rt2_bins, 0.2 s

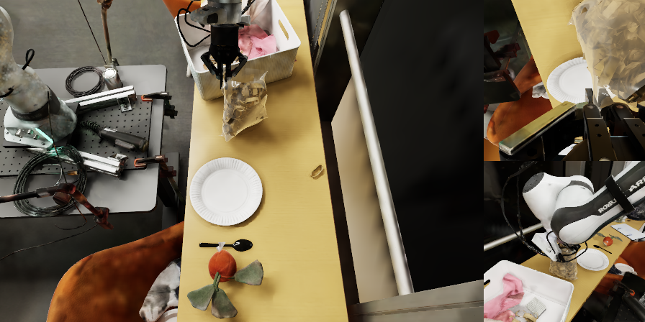R 562 31 228, -4 -50 -87, 99 -11 2, 10. Camera 618 -590 956, 0 46 -89, 100 0 0

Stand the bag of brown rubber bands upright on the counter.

0 128 130 124 123 126 129 254
